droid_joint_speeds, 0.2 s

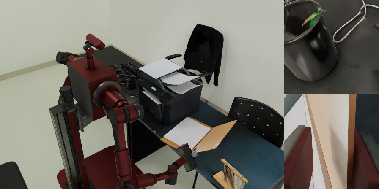R joints 78 -61 -78 -86 102 26 -29, 438 -516 58, 93 23 -29, -6 -70 -72, 19. L joints -66 -83 114 -139 30 52 -8, 460 413 151, 92 -2 -40, -14 -95 -28, 92. Camera -544 -1269 1334, 48 67 -56, 81 -59 0

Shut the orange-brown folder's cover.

[-0.09, 0.05, -0.01, -0.30, -0.34, -0.10, -1.00, 0.84, 0.00, 0.00, 0.00, 0.00, 0.00, 0.00, 0.00, 0.00]
